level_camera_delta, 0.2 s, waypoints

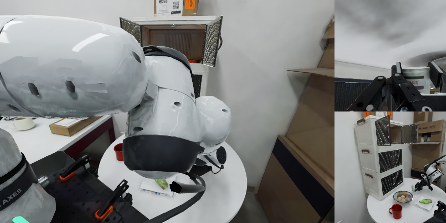R 87 568 646, -39 61 69, -87 0 -50, 44. Camera 625, 1 39 92, 100 -2 0

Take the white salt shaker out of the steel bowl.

R512521502502502502460
